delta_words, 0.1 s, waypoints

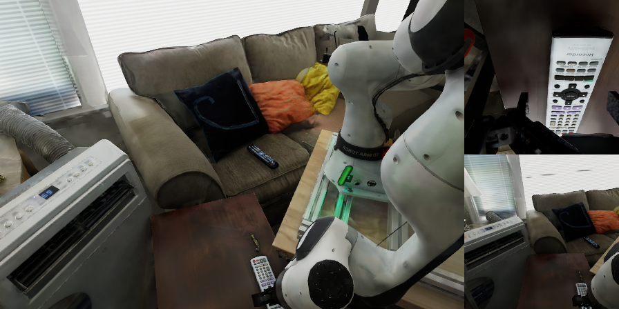R 117 724 318, -9 93 37, -96 1 -26, 84. Camera 765, 0 63 78, 100 0 0

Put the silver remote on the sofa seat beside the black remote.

R left 5 down 21 tipaway 0 close 1
